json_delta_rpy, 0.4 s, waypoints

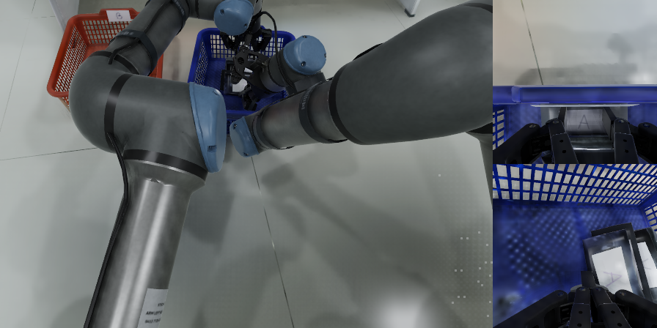R 731 -16 24, 48 39 -79, 88 -27 40, 1. L 887 -23 38, 22 -1 -98, -6 -100 -1, 44. Camera 0 -3 703, 60 -2 -80, -1 -100 2

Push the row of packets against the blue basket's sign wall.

{"right": {"rotation": {"roll": 0.0, "pitch": -0.1, "yaw": -0.1}, "grip": 0.00}, "left": {"position": {"x": -7.7, "y": 0.0, "z": 0.0}, "rotation": {"roll": 0.0, "pitch": 0.9, "yaw": 0.0}}}
